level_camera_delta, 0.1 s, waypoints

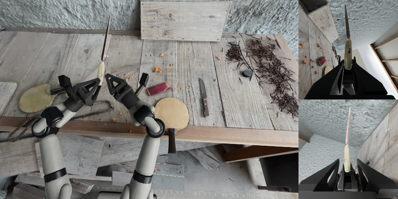R -152 441 332, -68 -24 70, 2 94 34, 48. L -196 444 320, 73 -25 63, -2 -94 -34, 22. Base. Camera 624, -2 88 48, 100 2 0

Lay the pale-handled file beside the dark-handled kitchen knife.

R500500500500500499501 L500502500500500500486 B500500500
